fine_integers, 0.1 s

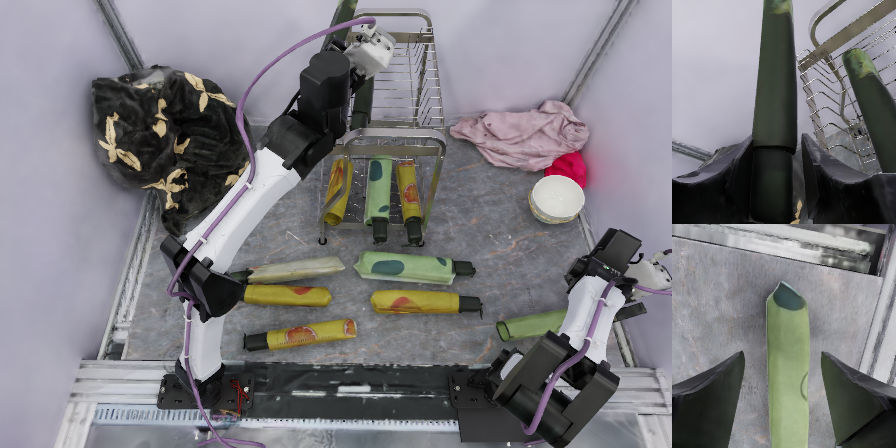R 154 -508 98, 10 -62 -78, -99 -16 1, 63. L 490 35 451, 99 -11 -5, -11 -78 -62, 35. Camera -158 12 962, 51 2 -86, 0 -100 -2
15371,-50772,9800,19945,-16871,6954,6255,49023,3537,45121,-18817,7696,-18600,3493

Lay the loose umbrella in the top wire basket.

15363,-50760,9785,19922,-16883,6934,6300,47991,1671,41941,-21489,5958,-18443,2488
